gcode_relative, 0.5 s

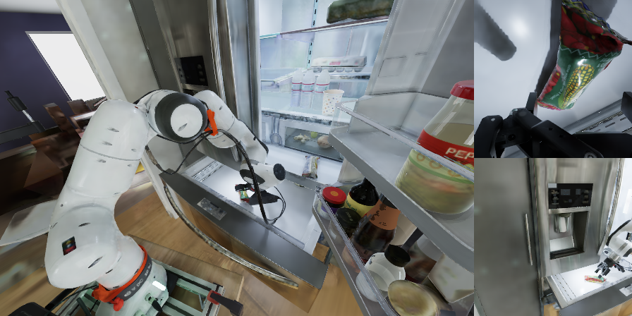R 547 -172 -142, 31 60 -74, -62 71 32, 88. Camera -74 -431 535, 76 34 -56, 34 -93 -10

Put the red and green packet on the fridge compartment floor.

G91 G1 X1.2 Y4.5 Z-12.5 A0.0 B0.0 C0.0 S88.8
